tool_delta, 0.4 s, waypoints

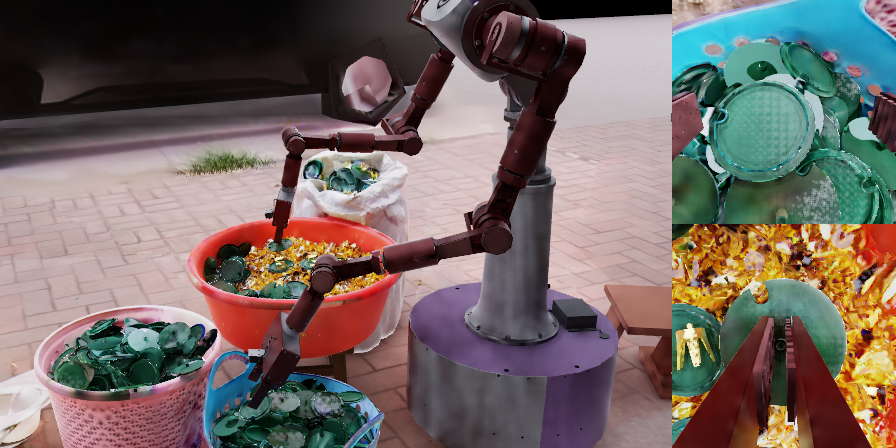R -172 827 2139, -20 97 9, 6 -8 100, 5. L -176 909 1448, -50 86 -1, -9 -5 99, 92. Camera 1284, 0 34 94, 100 0 0

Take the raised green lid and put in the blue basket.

R487425423548494513495 L512578407460500476501
